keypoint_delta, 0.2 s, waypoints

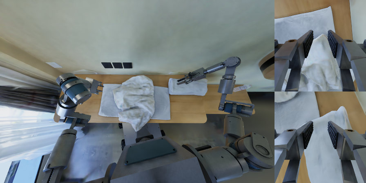R 413 730 318, -51 86 -2, 33 22 92, 31. L -290 607 210, -10 97 24, 25 -21 94, 31. Camera 874, 0 96 29, 100 0 0

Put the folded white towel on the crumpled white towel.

R501501502502501503499500495 L500500500499501496501499504
